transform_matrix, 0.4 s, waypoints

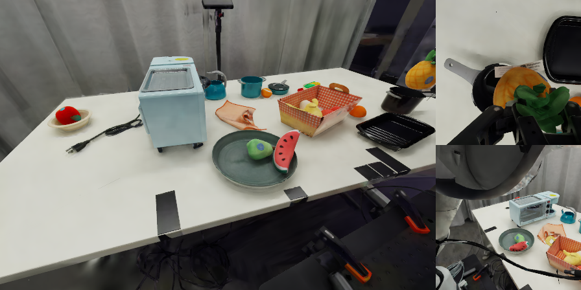R 433 -565 220, -12 0 -99, -12 99 1, 32. Camera 133 389 387, 73 -30 -62, -40 -92 -3
matrix: -0.985 -0.122 -0.123 0.433 -0.122 0.992 -0.004 -0.565 0.122 0.011 -0.992 0.220; gripper: 0.032

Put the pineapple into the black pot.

matrix: -0.982 -0.158 -0.104 0.448 -0.162 0.986 0.027 -0.587 0.098 0.043 -0.994 0.211; gripper: 0.000
